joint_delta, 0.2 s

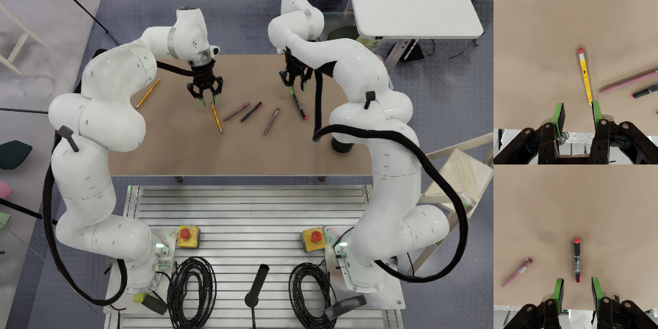R joints 15 48 7 -57 -4 79 4, 605 -196 70, -43 -15 -89, 32 -95 0, 36. L joints -11 27 -9 -91 -8 99 -32, 541 161 77, -38 -10 -92, 25 -97 0, 36. Camera -146 5 1041, 40 1 -92, 0 -100 -1

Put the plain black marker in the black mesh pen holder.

R503545498568500468500499 L508574501594472449476501
